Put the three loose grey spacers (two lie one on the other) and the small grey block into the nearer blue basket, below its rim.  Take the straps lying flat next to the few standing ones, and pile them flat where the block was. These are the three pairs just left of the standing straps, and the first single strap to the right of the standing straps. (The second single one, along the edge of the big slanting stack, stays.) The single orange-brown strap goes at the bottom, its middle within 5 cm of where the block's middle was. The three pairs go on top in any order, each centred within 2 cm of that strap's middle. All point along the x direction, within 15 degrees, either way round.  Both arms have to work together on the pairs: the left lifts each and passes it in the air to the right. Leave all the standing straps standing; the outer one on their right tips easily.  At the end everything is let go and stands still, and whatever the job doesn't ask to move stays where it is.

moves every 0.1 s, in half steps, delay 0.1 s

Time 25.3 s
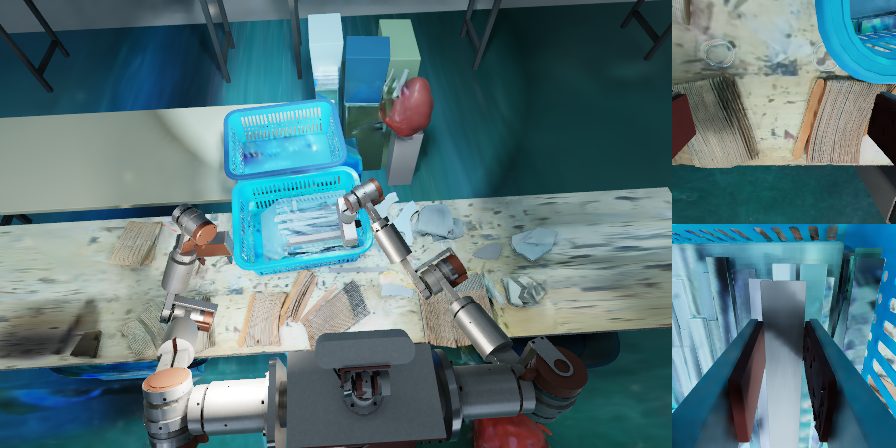C560 R503810419493597522516523404018e562764348 L397789381500600502600500506084e374776334

R502520500
R502520500
R500518498
R500518498
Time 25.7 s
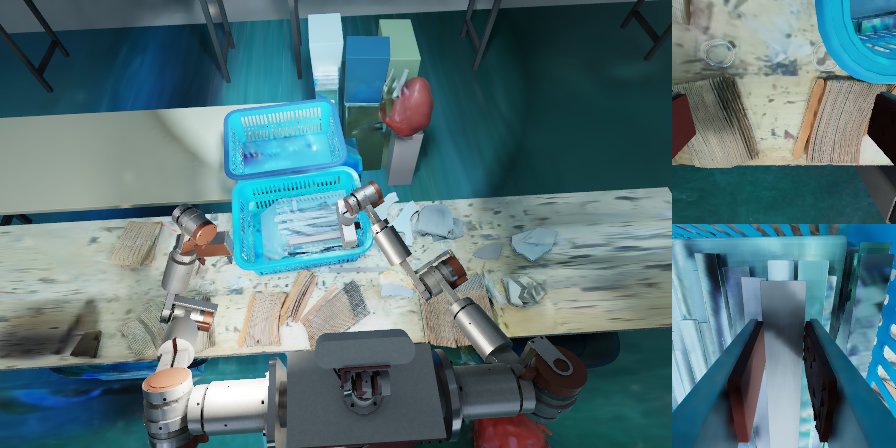C560 R503814419492597522516523404018e562765347 L397789381500600502600500506084e374776334

R500518500
R500518500
R500510500500500500519
R502504500500500500519
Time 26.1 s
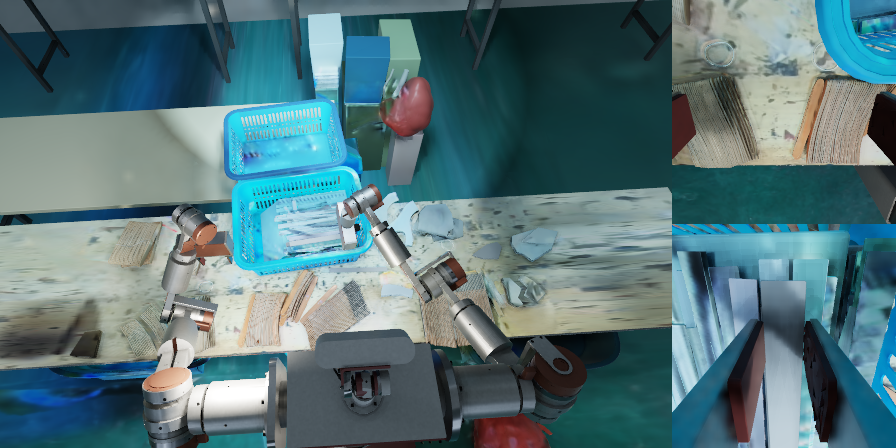C560 R503817419492597522516523404029e563767347 L397789381500600502600500506084e374776334

R502502500500500500507
hold
hold
hold
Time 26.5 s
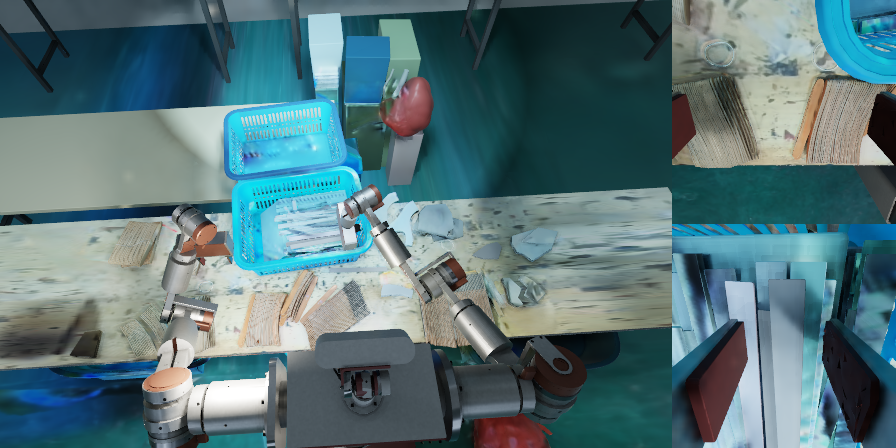C560 R503818419493597522516522404037e563767347 L397789381500600502600500506084e374776334

R498488500
R494476498
R494478498
R496480500
R498476500
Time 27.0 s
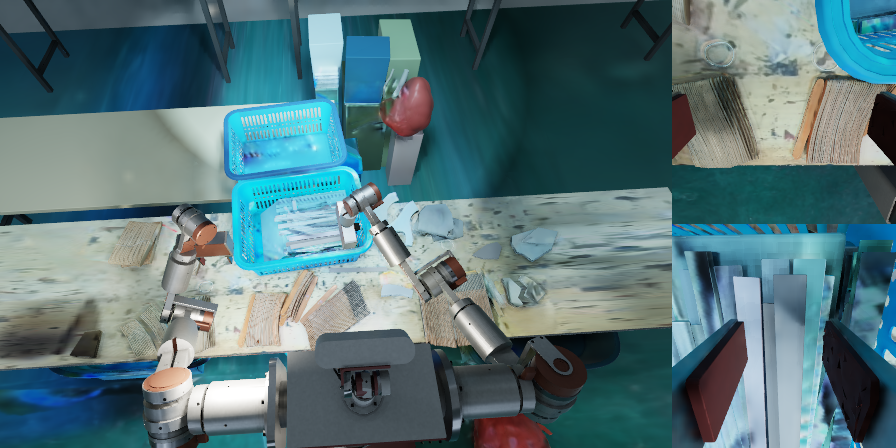C560 R503814419493597522517522404037e562765347 L397789381500600502600500506084e374776334

R498474500
R500476500
R500476500
R500476500
